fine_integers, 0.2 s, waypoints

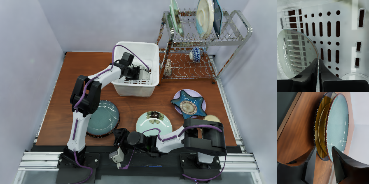R 122 128 70, 24 87 -43, 40 31 86, 31. L 499 30 66, 35 -55 -76, -89 6 -46, 3. Camera -114 27 875, 52 -2 -85, 0 -100 2
12176,12826,6953,-7456,-25261,-16686,3096,49868,2993,6609,18114,-22334,10589,315

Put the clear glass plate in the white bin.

12180,13142,7190,-7429,-25183,-16833,3040,49846,2059,6458,17576,-22165,11118,3006
